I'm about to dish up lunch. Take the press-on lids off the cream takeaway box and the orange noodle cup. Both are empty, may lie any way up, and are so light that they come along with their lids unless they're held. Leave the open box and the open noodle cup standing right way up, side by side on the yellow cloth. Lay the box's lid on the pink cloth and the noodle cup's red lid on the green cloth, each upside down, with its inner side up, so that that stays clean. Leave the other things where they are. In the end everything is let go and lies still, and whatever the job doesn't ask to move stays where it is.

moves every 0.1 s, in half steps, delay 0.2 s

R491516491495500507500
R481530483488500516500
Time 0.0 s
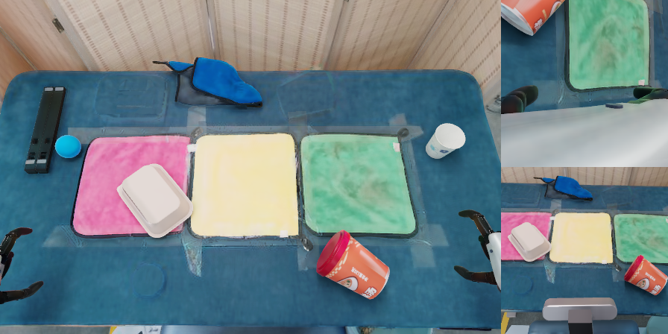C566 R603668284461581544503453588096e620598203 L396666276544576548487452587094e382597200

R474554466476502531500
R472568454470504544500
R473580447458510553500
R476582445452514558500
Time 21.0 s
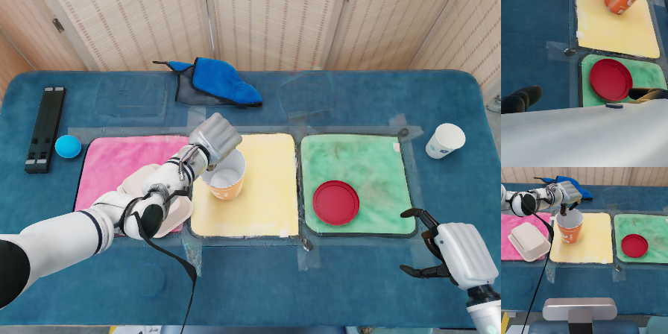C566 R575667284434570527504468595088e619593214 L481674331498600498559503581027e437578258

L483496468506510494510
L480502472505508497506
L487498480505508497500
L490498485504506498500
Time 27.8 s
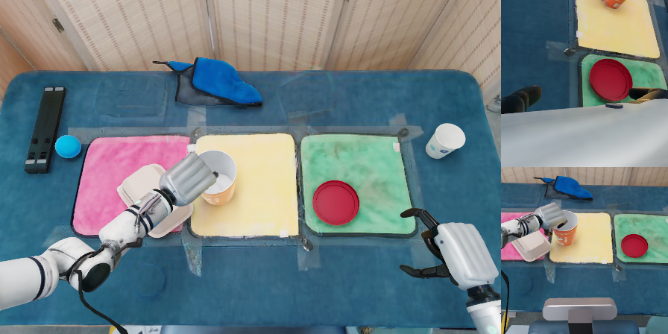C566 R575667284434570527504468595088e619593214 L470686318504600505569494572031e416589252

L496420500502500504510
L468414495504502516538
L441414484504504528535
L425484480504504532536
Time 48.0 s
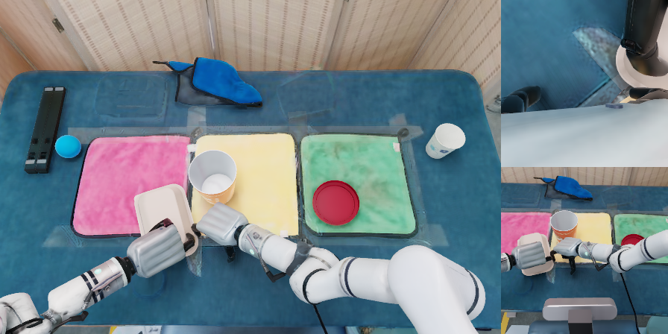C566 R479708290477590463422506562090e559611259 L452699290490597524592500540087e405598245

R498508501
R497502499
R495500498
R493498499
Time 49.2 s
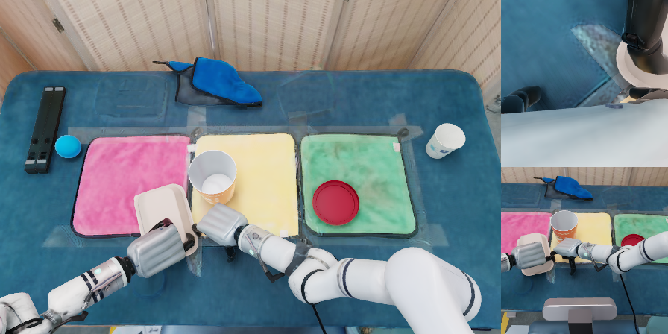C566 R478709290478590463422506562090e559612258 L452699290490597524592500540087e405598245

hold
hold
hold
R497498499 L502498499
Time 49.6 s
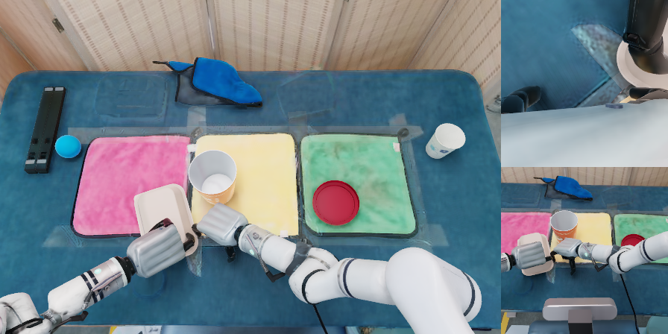C566 R478709290477590463422506562090e559612258 L452699290490597524592500540087e405598245

R498496501 L502496499
R497496499 L502496499
R495496498 L501496502
R496498500 L501496502
L502496504
L502496504
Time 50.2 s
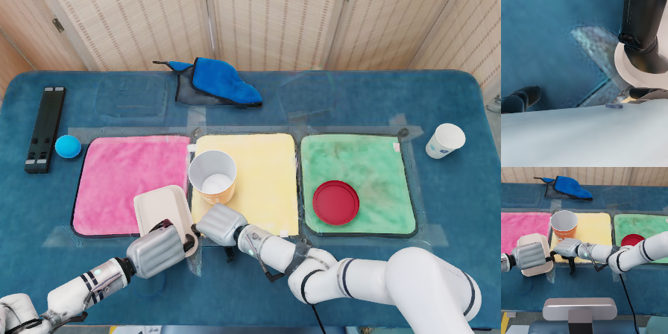C566 R478709290477590462422506562090e558612258 L451699290490597523592500540087e405598244

L502496504
L501496502
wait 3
R499500498
R496500497
hold
L500496500500500496490
L500494500502500492490
L497494499504500491490
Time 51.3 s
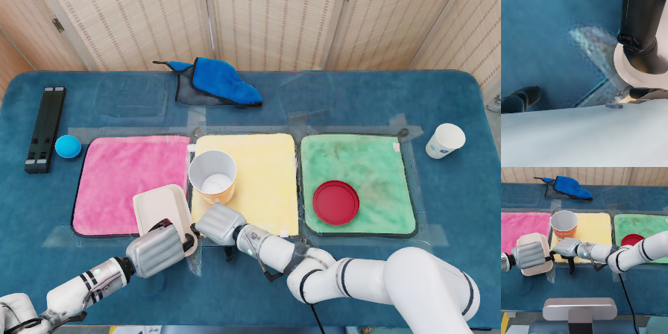C566 R478709290477590463422506562090e558612258 L451699290491597523592499540086e404598244

L494490497506500485490
L492484498507500480490
L488482495509500475490
L487482493511500474490
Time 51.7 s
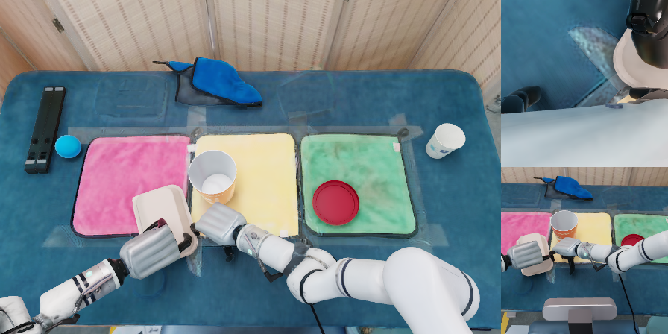C566 R477709290477590463422506562090e558612258 L450696290501596527591489540084e403602241

L488484491511500474460
L493484488510502472460
R502498504 L484484491509500475470
R503498505 L481482490509500475500
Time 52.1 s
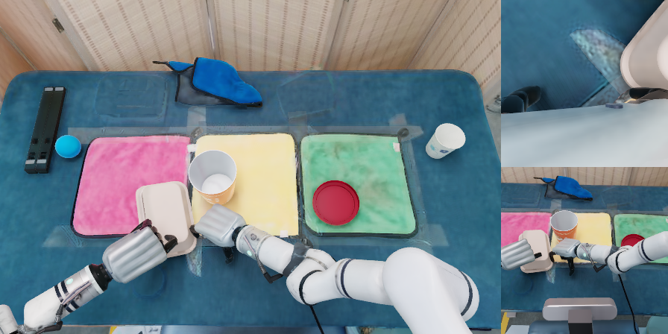C566 R477709289478590462421506562090e558612258 L448692289520592534587467538005e400611235

R511484508 L475476488505500484500
R519468510 L470472487
R520470512 L468472492
R515482510 L473480492
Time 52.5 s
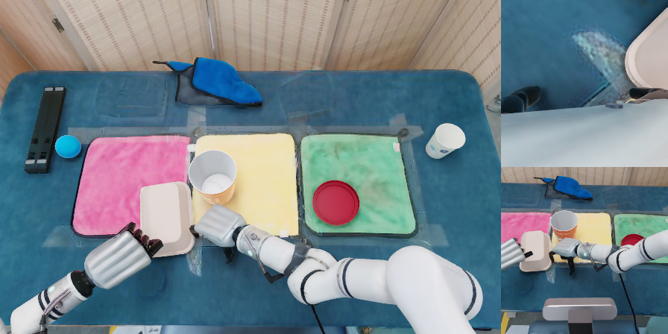C566 R479705290477590462422506562090e559610259 L443685287532587538582455536000e399616230

R509490504 L477486492
R508492502 L482490492
R508494502 L484492493
R506496503 L488498495
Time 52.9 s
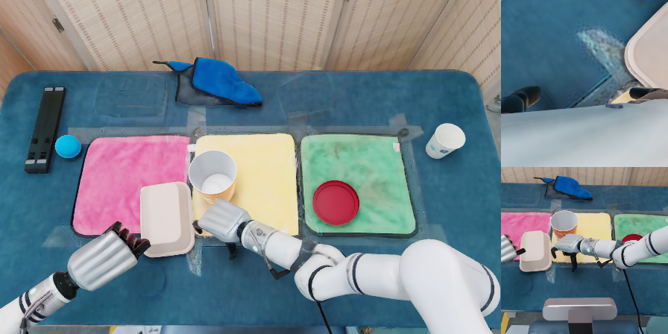C566 R480703291477590462422506562090e561607260 L440681286532587538582455536000e397613230

R504500503 L486500496500498500500
L486498496
L486496496
L486494496
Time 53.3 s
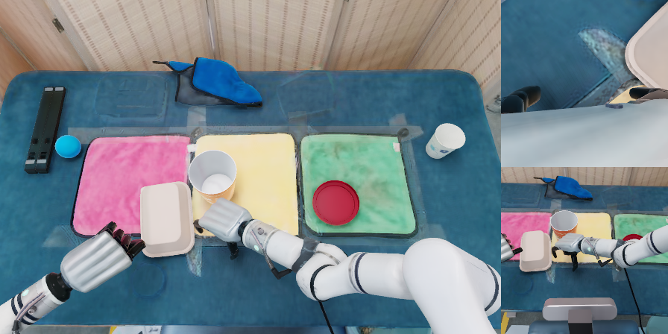C566 R481702291477590463422506562090e562606260 L439680286532587538581454536000e396611230

L490500494
L493504495
L494506497
L495506498
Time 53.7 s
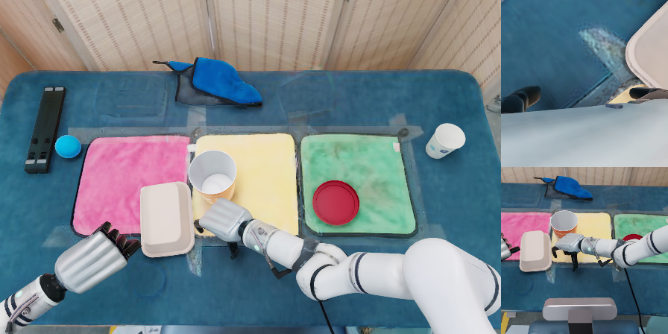C566 R481703291477590463422506562090e562606260 L438678285532587538581454536000e395610229

L495506498
L495508498
L495506498
L497504499
hold
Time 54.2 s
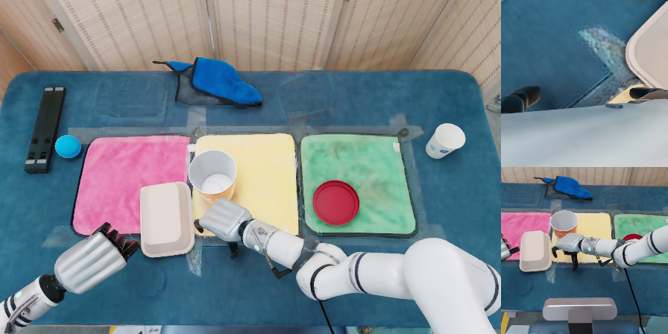C566 R481703291477590463422506562090e562606260 L437678285532587538582455536000e395610230

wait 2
R497502499499508503500 L514510513497508515540
R496504500498514508500 L525520525492514532540
R490504494495516512500 L532518533492518539540
R491506496495516512500 L531520531493518541540
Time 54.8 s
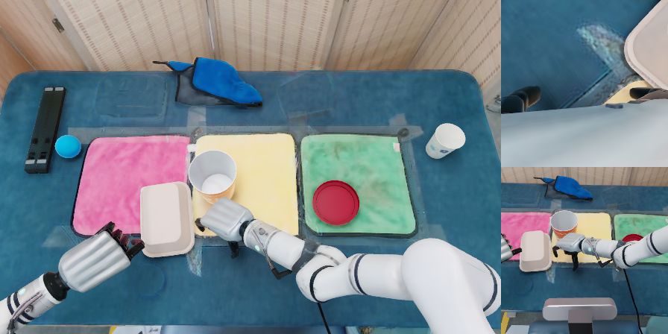C566 R481703292474589464425504566090e561607260 L439681287524591534587465534031e397605234

R491506496497516511500 L532520533494518540540
R492506498497516511500 L532520533492518539532
R491506496495516512500 L532520533492518539518
R492506498495516512500 L532520533493520538508
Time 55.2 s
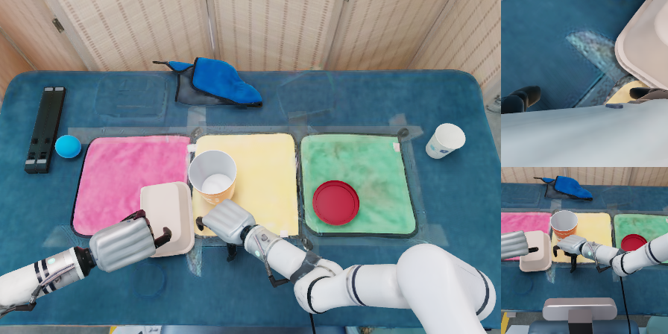C566 R479704291463586465432501574090e562611258 L445686293501596526597493524083e404592244

R495502498498510508500 L521518521496512523500
L508516507500504509500
L500518500
L501516502
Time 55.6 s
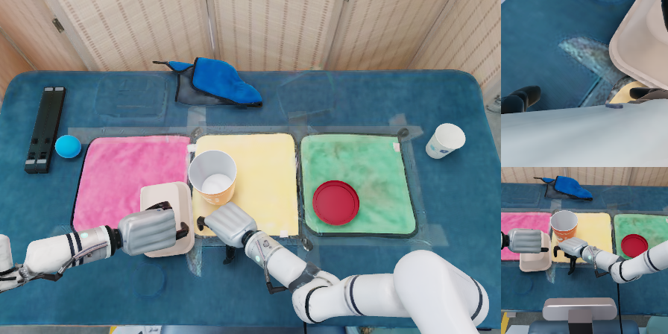C566 R479705291456583466438499578090e562615257 L449690297486596524598510515087e412587250

L501510502
hold
hold
hold
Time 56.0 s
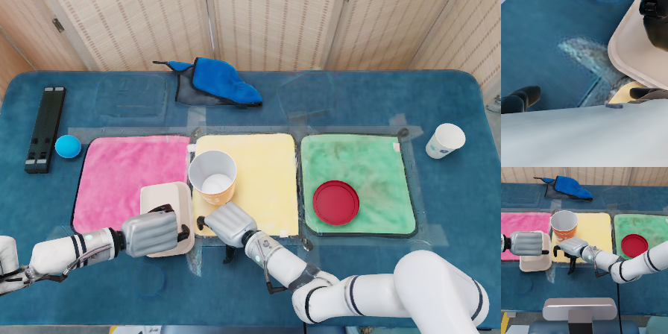C566 R478705291456583466438499578090e562615257 L449692297486596524598511515087e413589251

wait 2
L500506500
L501514502
L503518501
L503516501
L496510497
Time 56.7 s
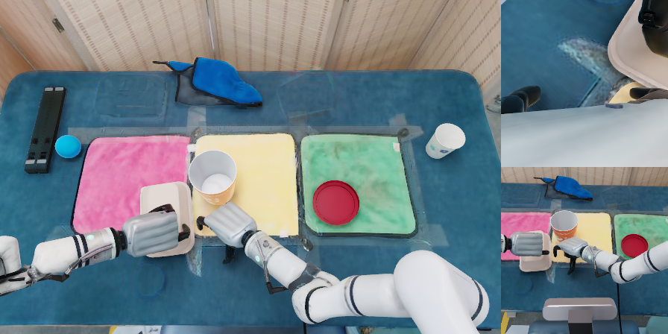C566 R478705291456583466438499578090e562615257 L450695298486596524598511515087e413591251

L492504498
L489500497
L488502495
L491504496500502496500
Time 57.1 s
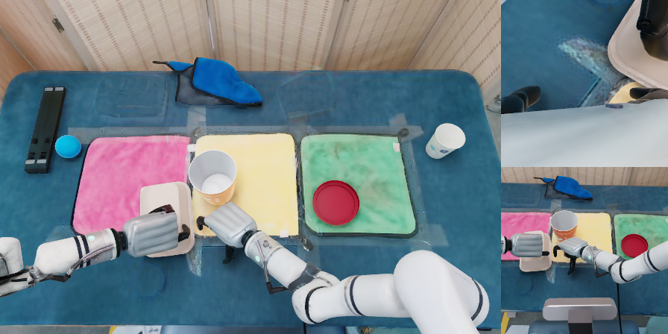C566 R478705291456583466438499578090e562615257 L449695298486596524598510516087e412593250

L495504498500502491500
L498506496500504491500
L500506496500504491500
L500506496500502491500
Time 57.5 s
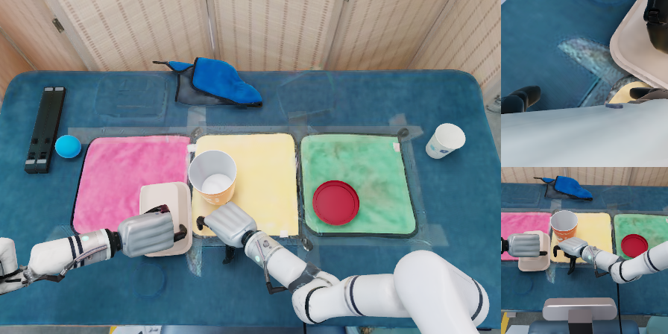C566 R478705291456583466438499578090e562615257 L447696298491596525599506514088e411597249

L500506496501502490500
L501506497502502495500
L502508495
L502510495
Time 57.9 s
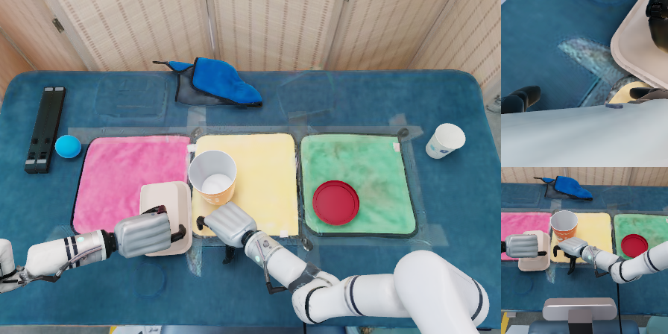C566 R478705291456583466438499578090e562615257 L447697298496596526599500513088e410602248

L500512496
L500512496498500501460
L499510494496500502460
L500512491496500502460
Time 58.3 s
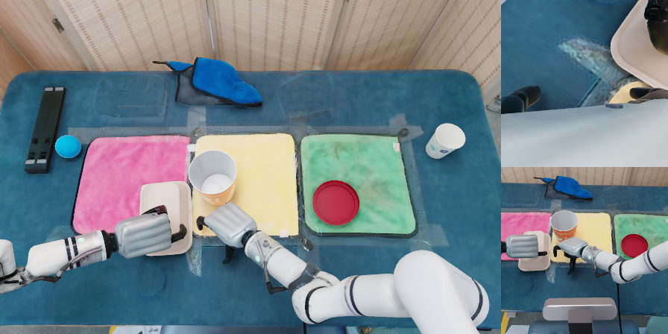C566 R478705291456583466438499578090e562615257 L447697299497596527599499513066e410603247

L500510491496502502460
L501508493496502502461
L500502496498500501484
hold
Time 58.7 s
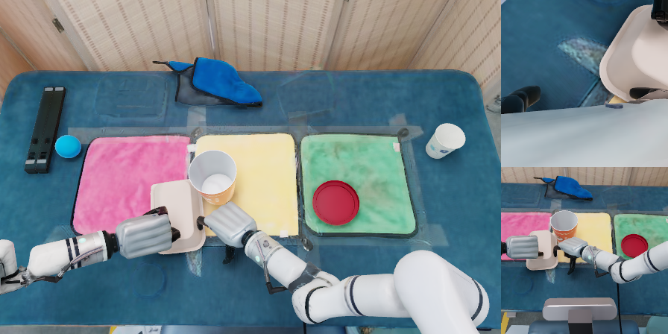C566 R478705291456583466438499578090e562615257 L447698298496597526599501513000e410604248

hold
hold
hold
hold
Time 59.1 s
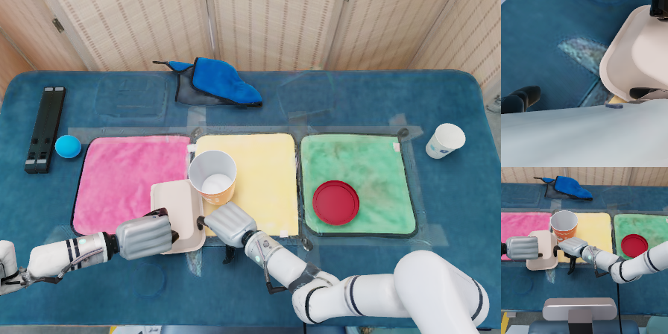C566 R478705290456583466438498578090e563615257 L447698297496597525599501513001e411601248

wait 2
R507500496 L502492499499500503514
R516498491 L503486501498498505514
R525500491 L505480502499498507540
R527500492 L507480501500498509537
R527500492 L512480498500496509540
R526498490 L515482498499496507539
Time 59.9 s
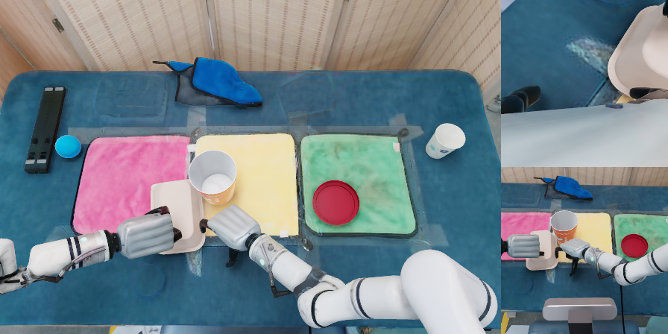C566 R481704288455583466438498578090e565614257 L449695297492597525599505514037e411596249

R525500491 L520488498499498507539
R521500493 L520494498499498507524
R519500497 L515498498500498504511
R511500499 L512500500500498504505
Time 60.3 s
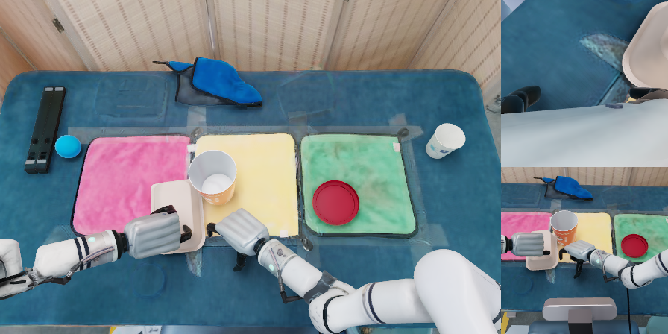C566 R486704286455583466438498578090e569614257 L453692296486596524598511516087e413588251

R505502502 L512500498
R503502501 L515498498
R505502502 L512500498499498503500
R505502502 L512500498
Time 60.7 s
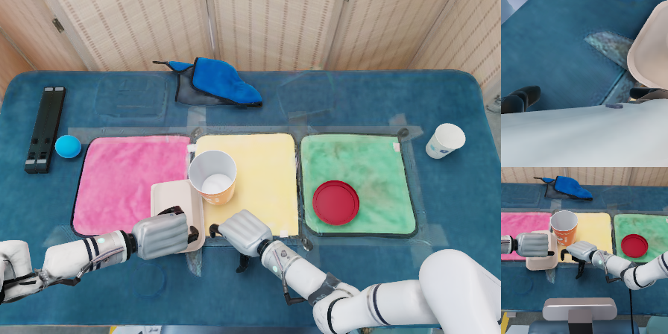C566 R486704286455583466438498578090e570613257 L455692296484596524598512517087e415586252

R503502501 L509500500
hold
hold
hold
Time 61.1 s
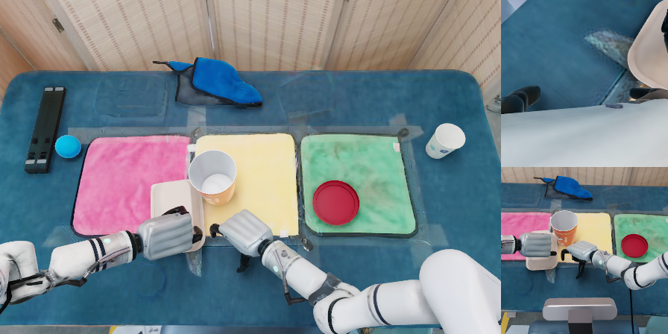C566 R487704286455583466438499578090e570613257 L456692296483596523598513518087e415586252

hold
L502508499
L502516499
L500524500
L497524499
L497520499
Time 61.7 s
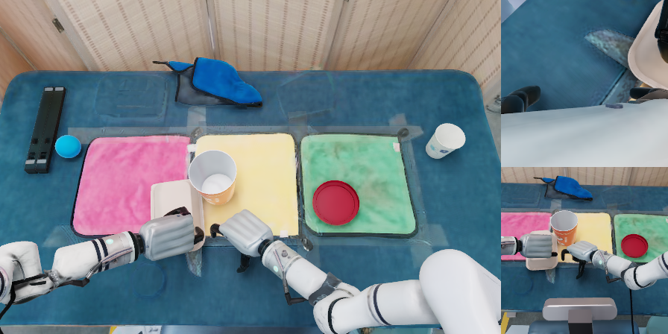C566 R487704286456583466438499578090e570613257 L457695296483596524598513517087e416588252

L493510499
L490504499
L487502498
L486502496
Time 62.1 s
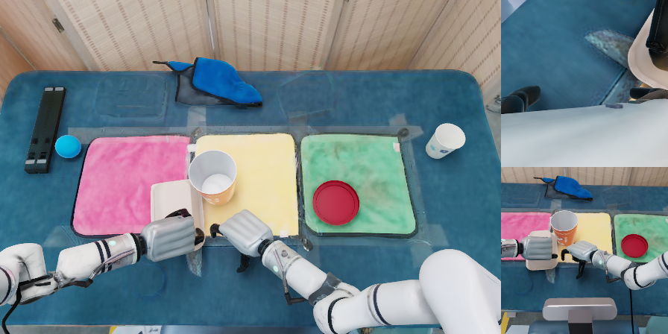C566 R487704286456583466438499578090e570613257 L456697296483596524598513517088e415591252

L489504497501502493500
L491508500501504486500
L494512497502506483500
L497512495501506481500
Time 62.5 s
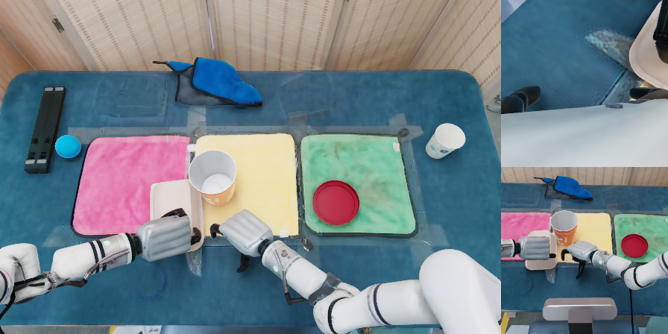C566 R487704286456583466438499578090e570613257 L455697297488596525598508516088e414594251

L497508495500504488500
L499506494
L499504494
L496502497
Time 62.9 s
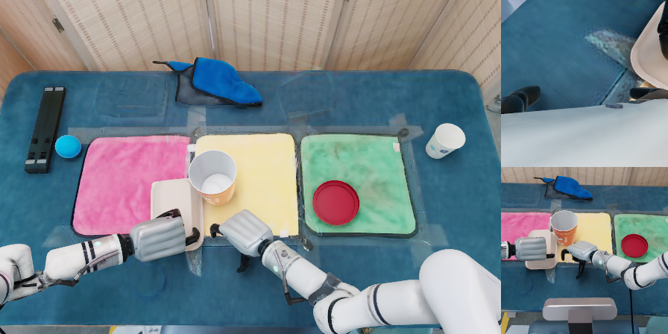C566 R487704286456583466438499578090e570613257 L455699296497597526599500513088e412601249

L496502497
L496502497
hold
hold
hold
